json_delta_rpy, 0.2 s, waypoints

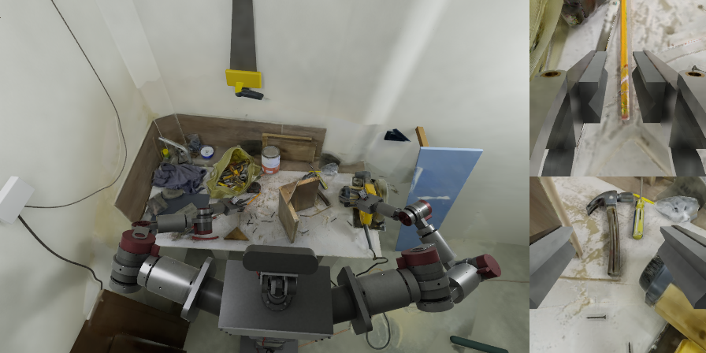R 501 -334 224, 62 44 -65, 57 -82 0, 59. L 506 186 59, 51 -38 -77, -66 -74 -8, 19. Camera -183 17 1441, 53 4 -85, 6 -100 -1

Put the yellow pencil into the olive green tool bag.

{"right": {"position": {"x": 1.1, "y": -2.1, "z": -1.9}, "rotation": {"roll": -0.1, "pitch": 0.0, "yaw": -0.4}, "grip": 0.73}, "left": {"position": {"x": 4.9, "y": -6.1, "z": -21.3}, "rotation": {"roll": -0.2, "pitch": 0.1, "yaw": -0.1}}}
